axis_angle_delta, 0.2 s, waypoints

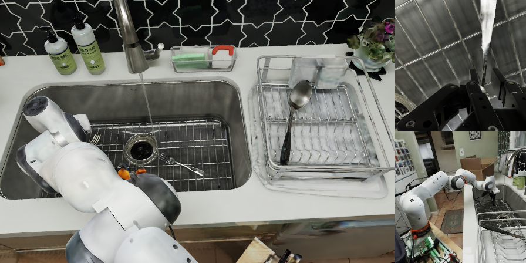R 789 -116 -195, 6 -8 -99, 94 34 3, 24. Camera 129 -10 764, 36 -40 -84, -75 -66 -1

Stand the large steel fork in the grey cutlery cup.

position: 0.2 -0.2 -0.5; rotation: 0.00 -0.99 0.10 0.2; gripper: 2.4
